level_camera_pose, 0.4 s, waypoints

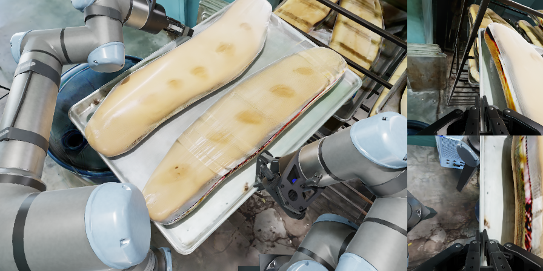R 133 625 164, -38 92 4, -65 -30 70, 8. L -39 624 615, 67 67 32, 65 -31 -69, 8. Camera 1005, 1 91 42, 100 -1 0
R533656291462592504435470570008 L490656404567567532565469431008

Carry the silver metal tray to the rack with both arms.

R563656300461592503433469567000 L516656411566567534567469433000
